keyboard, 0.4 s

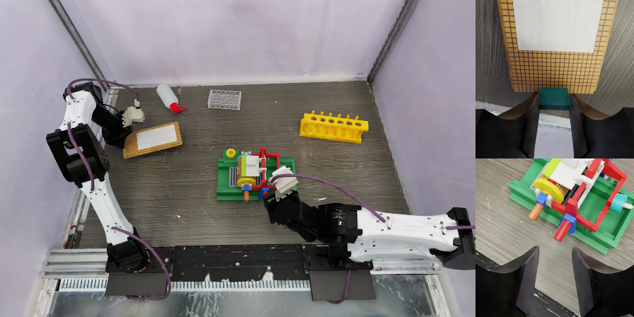R 76 786 308, -45 51 74, 86 1 52, 40. L -449 865 577, 32 95 7, 30 -3 -95, 34. Camera 950, -3 87 50, 100 3 0

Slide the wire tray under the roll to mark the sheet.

L> d41 r9 s36 e4 x15
